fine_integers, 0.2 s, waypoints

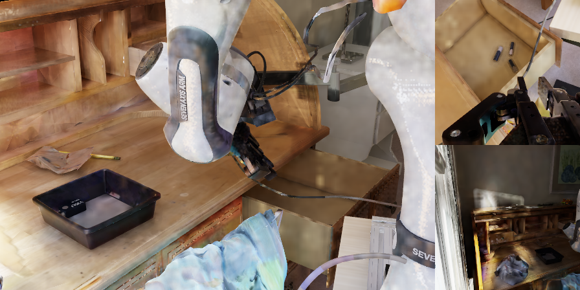R 280 -261 251, -46 -52 -72, -47 83 -30, 22. Camera 108 661 715, 26 -88 -40, -96 -28 0
28009,-26052,25148,4818,-24147,6039,2161

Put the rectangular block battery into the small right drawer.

33856,-24093,26748,2980,-25969,5792,2130
